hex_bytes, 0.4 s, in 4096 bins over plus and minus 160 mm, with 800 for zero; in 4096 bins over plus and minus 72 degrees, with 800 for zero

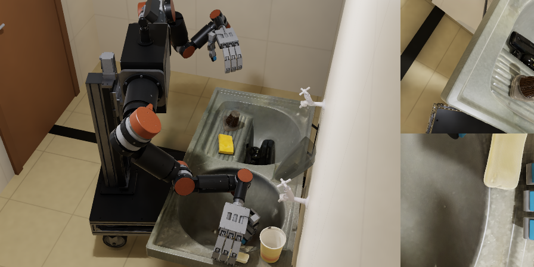R 145 1692 1133, -10 99 5, 73 4 69, 73, tips -100 -53 143, -122 -144 145, -92 -158 141, -66 -175 139. L 111 1557 2211, 1 100 -1, 71 -1 -71, 99, tips -103 48 144, -132 166 143, -102 181 142, -71 192 139. Base. Head 0 43. Camera 1720, 0 69 73, 100 0 0

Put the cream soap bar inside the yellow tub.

80979D8477D37C584A9DD8067B97DC8998DA7DA88F8DE7CD8888E57CA800800800800800800515800800800800800800800800800800800800800800800800800
